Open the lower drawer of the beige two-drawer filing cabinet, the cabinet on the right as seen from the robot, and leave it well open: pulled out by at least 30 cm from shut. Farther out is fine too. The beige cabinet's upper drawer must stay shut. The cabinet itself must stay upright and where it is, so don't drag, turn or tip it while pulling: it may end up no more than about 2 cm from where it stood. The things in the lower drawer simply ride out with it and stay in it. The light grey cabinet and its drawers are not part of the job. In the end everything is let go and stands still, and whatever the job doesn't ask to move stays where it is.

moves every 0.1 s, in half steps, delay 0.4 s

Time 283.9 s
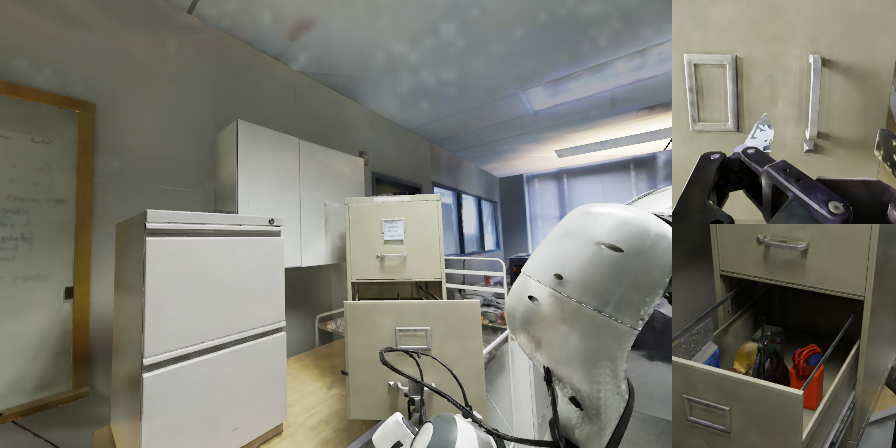C495 R543590417522500598500600500083e596497314

R525496485497508499500
R525494492499508498500
R527494497499510498500
R528496503499510498500
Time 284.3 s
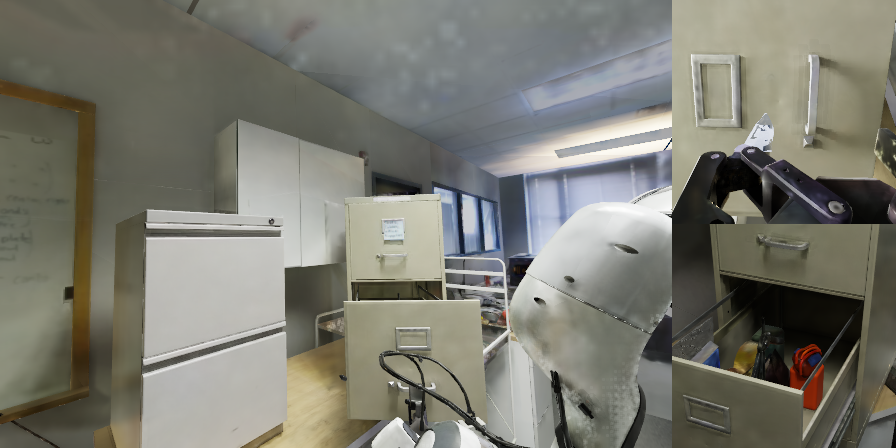C495 R542590414522500598500600500083e596497313

R529498505497510499500
R527498506497510499500
R527498506497510499500
R523496507499508498500
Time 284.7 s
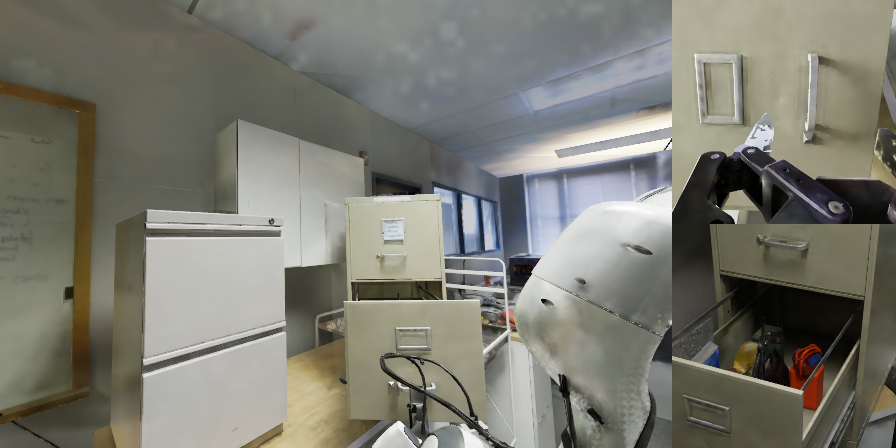C495 R542590412521499598500600501083e597497312

R517496507499506496500
R513498506
R506500504
hold
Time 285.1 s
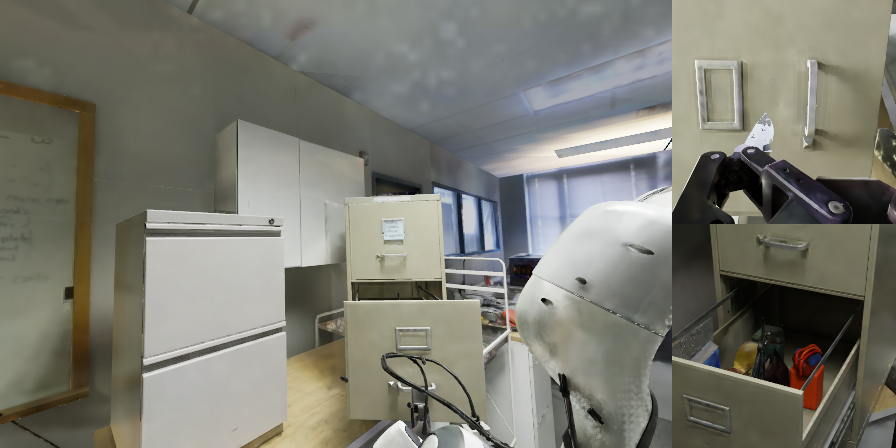C495 R543590411524500597499600501083e597497312

hold
hold
hold
hold
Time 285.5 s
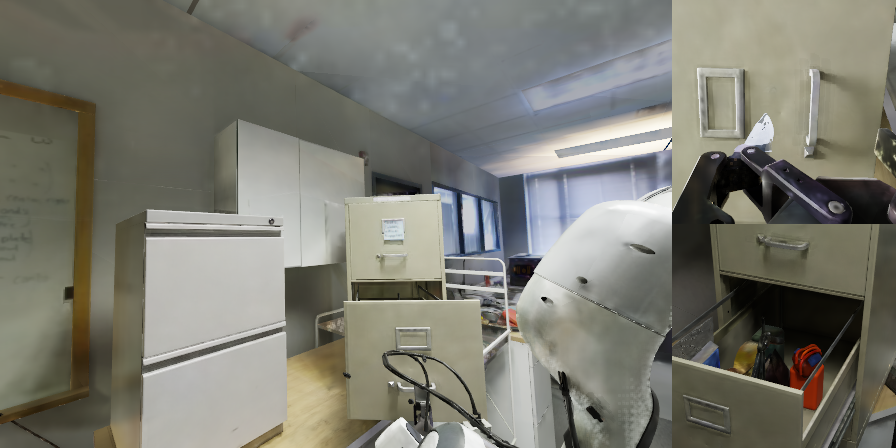C495 R545589412526499597501600500083e597497312

hold
hold
hold
hold
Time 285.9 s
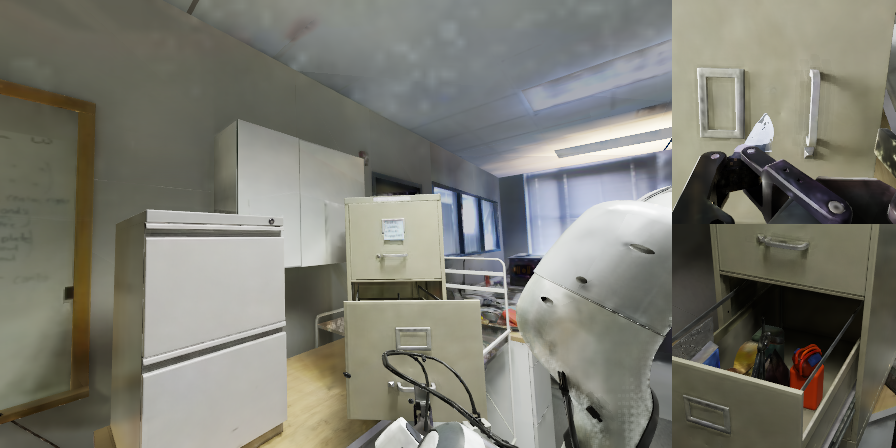C495 R545589412526499597501600500083e597497312

hold
hold
hold
hold
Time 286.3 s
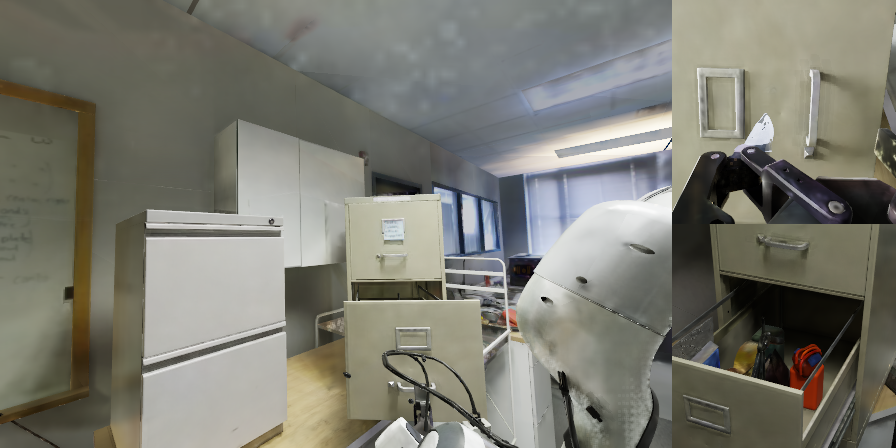C495 R545589412526499597501600500083e597497312

hold
hold
hold
hold
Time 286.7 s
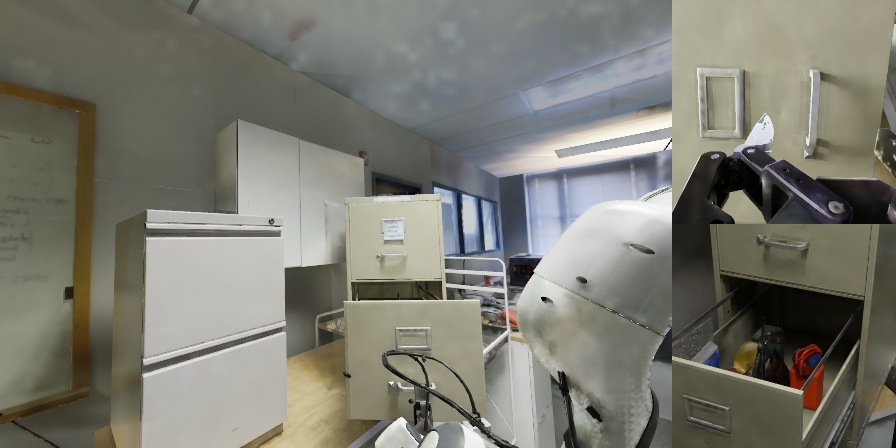C495 R545589412526499597501600500083e597497312

done
